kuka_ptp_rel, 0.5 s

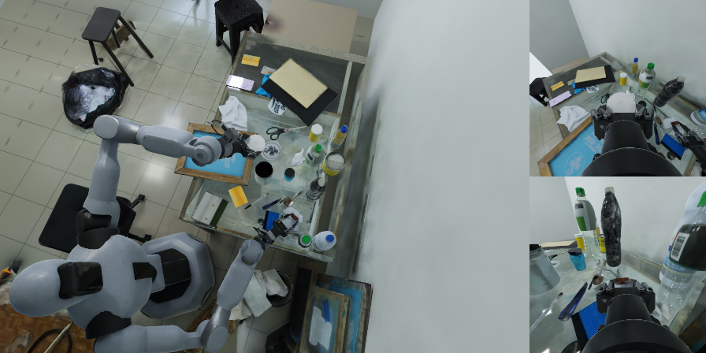R joints -7 75 -38 70 67 -20 25, 755 61 30, 84 33 -44, 36 -93 0, 46. L joints 114 34 -95 -90 -152 33 -67, 651 373 314, 63 22 -74, 32 -95 0, 86. Camera 552 -99 1441, 8 28 -96, 96 -28 0

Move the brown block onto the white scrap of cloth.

R: PTP_REL {A1 -0.81, A2 0.59, A3 -0.70, A4 -1.85, A5 -0.92, A6 1.69, A7 -1.01}
R: GRIP(5.6)
L: GRIP(45.6)
